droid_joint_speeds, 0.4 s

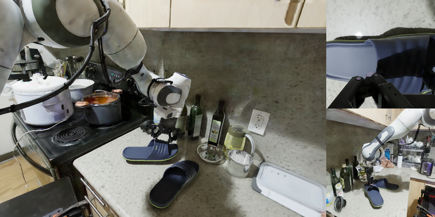R joints 15 33 -4 -104 14 127 125, 588 149 78, -19 14 -97, 80 -56 -23, 58. Camera 174 -359 559, 58 70 -41, 78 -62 3

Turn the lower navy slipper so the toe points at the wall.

[0.00, -0.01, 0.00, 0.00, 0.00, -0.01, 0.00, 0.79]
